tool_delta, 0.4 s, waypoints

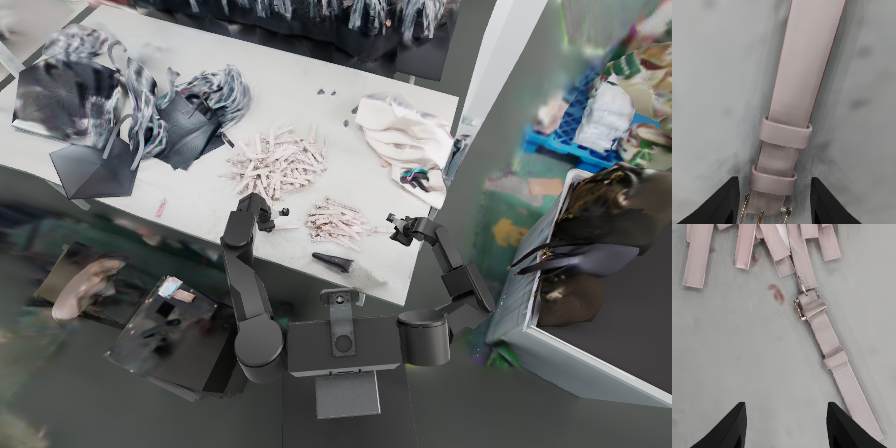R 205 1244 613, -46 83 30, 45 -7 89, 40. L -321 1333 693, 1 100 1, 26 1 -97, 36. Camera 1354, -2 88 47, 100 2 0

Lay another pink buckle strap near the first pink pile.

R577457568478461501499 L504493477499499501501
